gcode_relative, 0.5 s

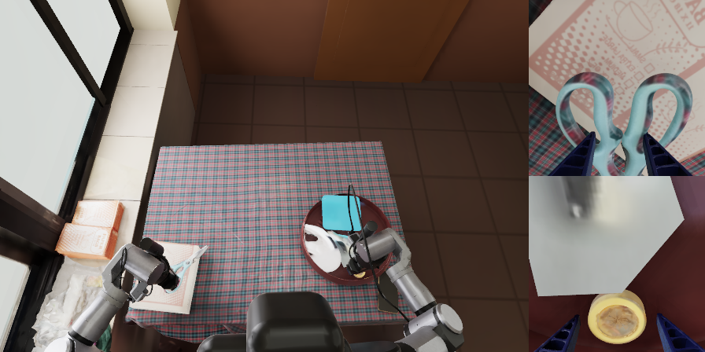R 321 -358 30, 0 0 -100, 29 -96 0, 63. L 309 324 116, 5 -6 -100, 74 67 0, 40. Camera 52 28 1324, 47 -3 -88, -4 -100 1

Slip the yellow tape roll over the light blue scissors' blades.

T1 G91 G1 X0.2 Y-0.3 Z-4.1 A0.0 B0.0 C0.0 S64.4
T2 G91 G1 X0.0 Y0.0 Z0.0 A0.0 B0.0 C0.0 S0.0
